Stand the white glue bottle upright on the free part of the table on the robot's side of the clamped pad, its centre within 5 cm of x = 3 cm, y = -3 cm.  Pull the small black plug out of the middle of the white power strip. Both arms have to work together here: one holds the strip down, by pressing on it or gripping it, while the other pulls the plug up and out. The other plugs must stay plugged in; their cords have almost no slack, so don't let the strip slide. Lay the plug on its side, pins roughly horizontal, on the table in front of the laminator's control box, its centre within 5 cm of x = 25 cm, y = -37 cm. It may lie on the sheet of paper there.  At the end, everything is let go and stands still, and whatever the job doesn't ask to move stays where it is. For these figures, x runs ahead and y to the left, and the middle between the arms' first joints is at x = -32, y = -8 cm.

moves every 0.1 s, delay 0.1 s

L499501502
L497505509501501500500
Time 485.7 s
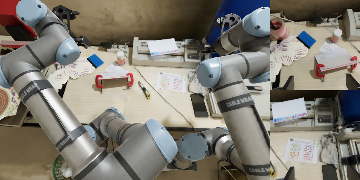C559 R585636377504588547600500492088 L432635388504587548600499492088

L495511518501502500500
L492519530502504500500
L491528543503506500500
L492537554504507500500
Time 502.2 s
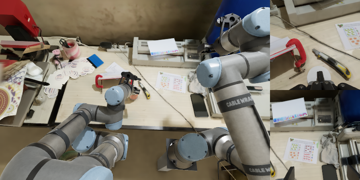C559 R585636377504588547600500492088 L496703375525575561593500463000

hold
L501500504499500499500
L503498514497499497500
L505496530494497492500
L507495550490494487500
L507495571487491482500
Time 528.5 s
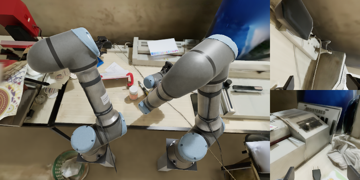C559 R578720420573537557562500421088 L452710466572553545541415534088

hold
hold
hold
hold
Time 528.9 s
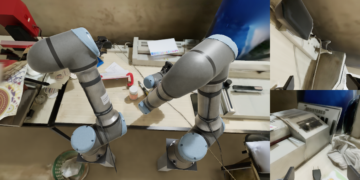C559 R577720420573537557562500421088 L452710466572553545541415534088

done
